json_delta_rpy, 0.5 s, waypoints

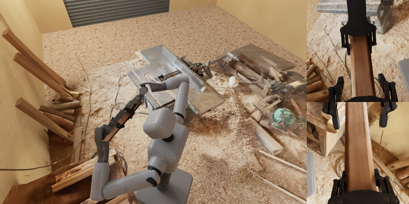R 394 -131 230, 33 67 -66, 93 -13 34, 52. L 391 -43 278, 14 -73 -66, -93 12 -34, 71. Camera -120 484 1327, 26 -59 -77, -91 -41 0

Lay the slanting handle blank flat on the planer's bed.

{"right": {"position": {"x": -0.1, "y": 0.0, "z": 0.0}, "grip": 0.16}, "left": {"position": {"x": -2.5, "y": 3.9, "z": 9.7}, "rotation": {"roll": 0.0, "pitch": 0.0, "yaw": 0.1}, "grip": 1.00}}
